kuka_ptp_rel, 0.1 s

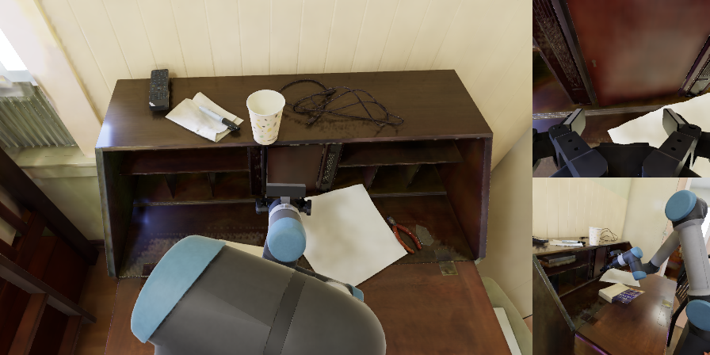R joints -203 -59 123 -202 -75 -13, 661 -62 82, 76 -3 -65, -5 -100 0, 85. Camera 149 -4 877, 59 -1 -80, -2 -100 0

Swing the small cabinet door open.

PTP_REL {A1 0.22, A2 0.61, A3 -0.70, A4 0.04, A5 -0.17, A6 0.15}
